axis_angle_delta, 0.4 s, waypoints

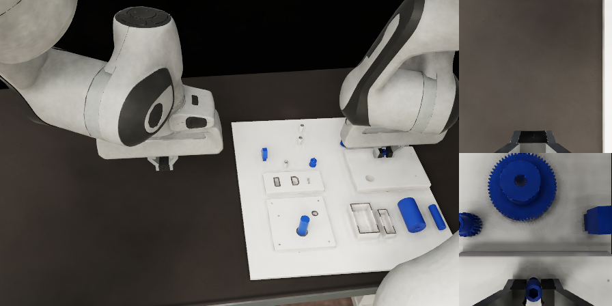R 468 -392 34, -1 1 -100, -5 -100 -1, 11. L 409 56 129, 0 0 -100, -6 -100 0, 0. Camera -98 27 708, 66 -11 -74, -14 -99 2

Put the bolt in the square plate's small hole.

right position: -0.1 0.0 3.8; rotation: -0.46 -0.88 0.08 0.4; gripper: 0.0
